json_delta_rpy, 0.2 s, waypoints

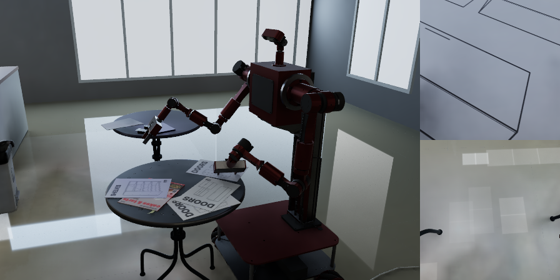R 622 -514 80, 61 -10 -78, -13 -99 3, 80. L 276 -11 20, -18 -74 -65, -97 24 -1, 87. Camera 988 1677 873, -32 -88 -34, -94 34 0

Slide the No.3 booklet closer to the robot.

{"right": {"position": {"x": 14.7, "y": 113.8, "z": 4.3}, "rotation": {"roll": -0.4, "pitch": -0.9, "yaw": 10.2}}, "left": {"position": {"x": 1.4, "y": 12.5, "z": 28.1}, "rotation": {"roll": 0.7, "pitch": 0.0, "yaw": -0.1}}}
